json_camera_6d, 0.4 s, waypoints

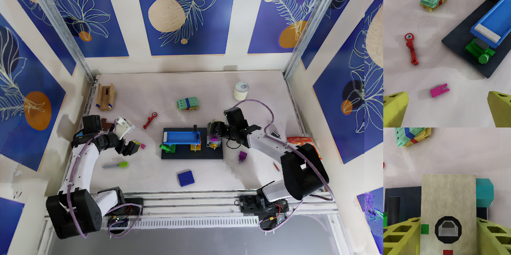R 121 14 995, -40 -4 91, 88 24 40, 46. L -256 46 914, 55 -7 83, 67 63 -40, 85. Camera 949, -2 -51 -86
{"right": {"position": [0.121, 0.014, 0.995], "rotation": [0.237, -0.970, 0.060, 0.885, 0.241, 0.399], "gripper": 0.046}, "left": {"position": [-0.256, 0.046, 0.914], "rotation": [0.492, -0.778, -0.391, 0.671, 0.625, -0.398], "gripper": 0.085}}

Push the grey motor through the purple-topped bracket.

{"right": {"position": [0.125, 0.020, 0.995], "rotation": [0.047, -0.998, 0.041, 0.999, 0.048, 0.022], "gripper": 0.001}, "left": {"position": [-0.256, 0.045, 0.914], "rotation": [0.492, -0.777, -0.393, 0.670, 0.626, -0.398], "gripper": 0.085}}
